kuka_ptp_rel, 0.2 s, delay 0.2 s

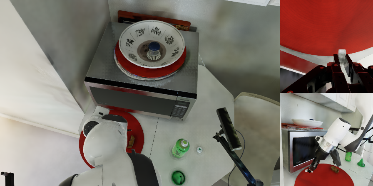R joints 15 36 -8 -117 -71 186 63, 633 174 81, 47 10 -88, -28 96 -4, 11. Camera 226 -11 1039, 50 -6 -86, -13 -99 0

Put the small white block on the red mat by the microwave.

PTP_REL {A1 1.94, A2 2.76, A3 -2.06, A4 0.52, A5 3.28, A6 2.25, A7 -1.20}
GRIP(0.2)
